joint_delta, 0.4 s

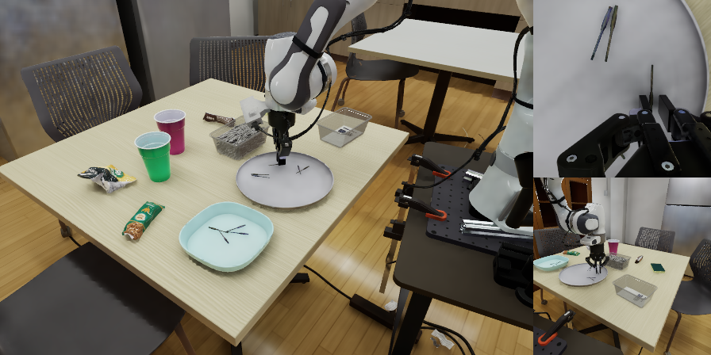R joints 11 35 -13 -124 16 157 128, 552 -31 23, 0 -1 -100, 59 -81 0, 16. Camera 215 790 583, 35 -74 -58, -91 -42 -1

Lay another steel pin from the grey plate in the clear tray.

R503509501510516499486499
